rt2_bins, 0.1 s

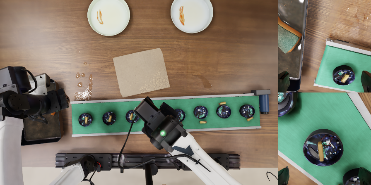R 189 -42 79, -1 -2 -100, 79 -61 0, 83. L 256 333 138, -1 0 -100, 31 -95 0, 82. Camera 288 32 749, 1 0 -100, 0 -100 0

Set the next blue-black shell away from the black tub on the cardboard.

0 127 108 126 127 129 104 29 128 128 128 128 128 128 30
